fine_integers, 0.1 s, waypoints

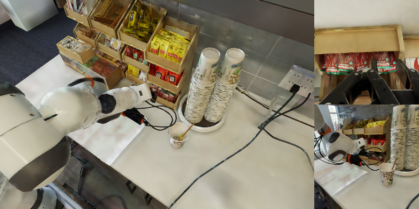R 653 -108 81, 78 2 -63, -1 100 2, 37. Camera 170 -472 836, 47 32 -82, 57 -83 0
65308,-10807,8059,12,22479,287,3655

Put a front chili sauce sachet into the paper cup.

66276,-10967,7419,-116,22466,161,3667
